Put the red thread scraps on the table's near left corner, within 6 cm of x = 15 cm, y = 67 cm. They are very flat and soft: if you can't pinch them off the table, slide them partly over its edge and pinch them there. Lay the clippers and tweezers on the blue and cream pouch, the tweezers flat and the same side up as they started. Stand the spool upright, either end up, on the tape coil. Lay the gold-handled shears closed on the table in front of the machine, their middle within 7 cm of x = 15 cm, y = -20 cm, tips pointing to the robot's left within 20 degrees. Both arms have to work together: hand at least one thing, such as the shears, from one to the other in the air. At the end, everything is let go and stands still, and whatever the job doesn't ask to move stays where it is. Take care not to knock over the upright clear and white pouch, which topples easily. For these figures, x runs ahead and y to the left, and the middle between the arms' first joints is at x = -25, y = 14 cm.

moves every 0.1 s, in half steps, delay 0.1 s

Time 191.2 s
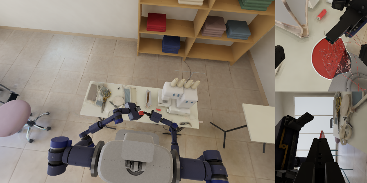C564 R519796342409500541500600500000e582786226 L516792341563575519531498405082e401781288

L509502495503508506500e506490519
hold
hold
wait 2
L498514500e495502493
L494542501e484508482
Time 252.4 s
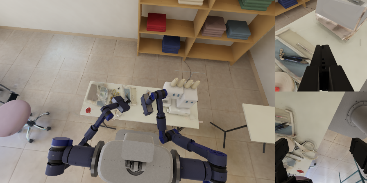C564 R516773341481598502523507403067e556760282 L489785365562563547564494423000e401786269

hold
L488506503498496500540
L478510504498492500540
L474512505500490500540
L474512505500490502532
L476514505498490502515
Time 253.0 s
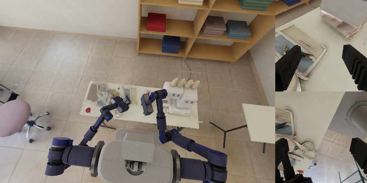C564 R516773341481598502523507403067e556760282 L484788366559564550568495427056e400786267

L476514505498490502500
L486508502
L486506502498494500500
L478510504498492500500
L474512505500490500500
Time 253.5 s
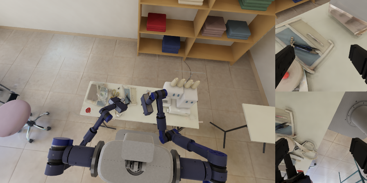C564 R516773341481598502523507403067e556760282 L479791367554565553573494432059e399787263

L474512505500490502500
L476514505498490502500
L476512505498490500500
L474512505498490500500
L482508504500494502500
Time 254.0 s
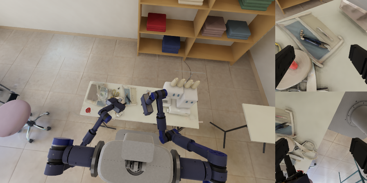C564 R516773341481598502523507403067e556760282 L472794369548566557579495439059e399787259

L484508502500494502500
L478512504498490500500
L476514505498490500500
L474512505500492502500
L474512505500490502500
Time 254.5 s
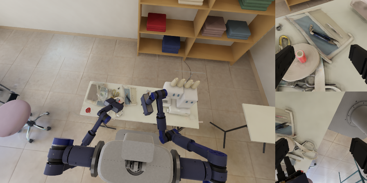C564 R516773341481598502523507403067e556760282 L466797370543567561584496445060e398787256

L474512505498490502500
L476512503498490502500
L484508502500494500500
L482510502500494500500
L478512504498490500500
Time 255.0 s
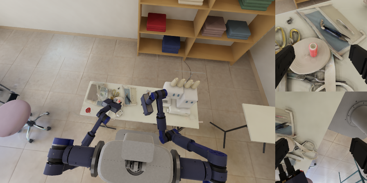C564 R516773341481598502523507403067e556760282 L460800371537568564588497452060e398787253

L476512505498490502500
L476512505500490502500
L476514505500490500500
L474514505498490500500
L474512505498490502500
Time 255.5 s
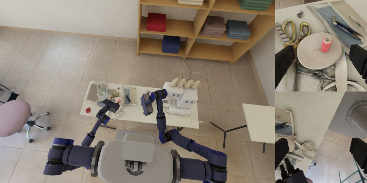C564 R516773341481598502523507403067e556760282 L453803373530569566592498461060e398787251

L484508504500494502500
L486510502500496500500
L478514503498494500500
L476516505498494500500
L478514504500494500500
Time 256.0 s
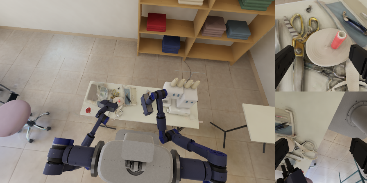C564 R516773341481598502523507403067e556760282 L448806374526570567594498466060e398787249

L478514503500494500500
L478514503500494502500
L480514502498494502500
L482512502
L490506503500496500500
